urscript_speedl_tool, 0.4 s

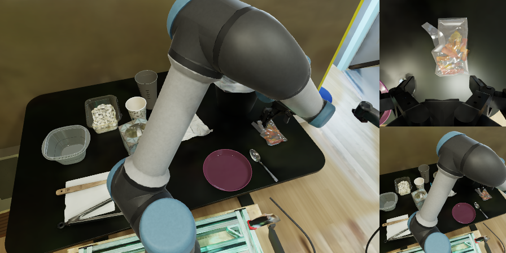R 340 752 678, 1 100 0, 96 -1 27, 85. Camera 866, 0 75 66, 100 0 0

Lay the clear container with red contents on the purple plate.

speedl(in_tool([0.003, 0.043, 0.026, 0.02, 0.01, -0.05]), a=5)
rq_move(0)
